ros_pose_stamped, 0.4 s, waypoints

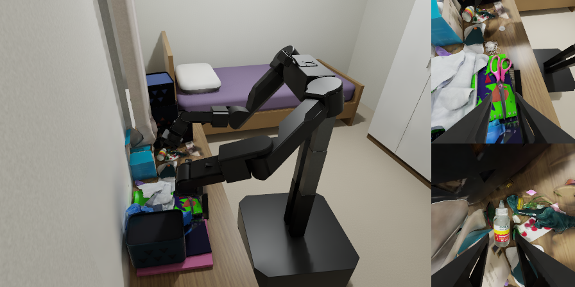R 626 -140 59, 47 -22 -86, -83 22 -51, 45. L 507 251 123, -6 -66 -75, -100 7 2, 40. Camera 496 1074 904, -9 -82 -56, -99 11 0
right_pose: {position: {x: 0.6261, y: -0.1401, z: 0.0591}, orientation: {x: -0.577, y: 0.771, z: -0.238, w: 0.125}}
right_gripper: {position: 0.0453}
left_pose: {position: {x: 0.5072, y: 0.2513, z: 0.1231}, orientation: {x: 0.640, y: -0.680, z: 0.238, w: 0.266}}
left_gripper: {position: 0.0396}

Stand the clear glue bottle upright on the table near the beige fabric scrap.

right_pose: {position: {x: 0.6423, y: -0.1515, z: 0.0281}, orientation: {x: -0.582, y: 0.769, z: -0.236, w: 0.120}}
right_gripper: {position: 0.0451}
left_pose: {position: {x: 0.5071, y: 0.2513, z: 0.1230}, orientation: {x: 0.641, y: -0.680, z: 0.237, w: 0.267}}
left_gripper: {position: 0.0409}
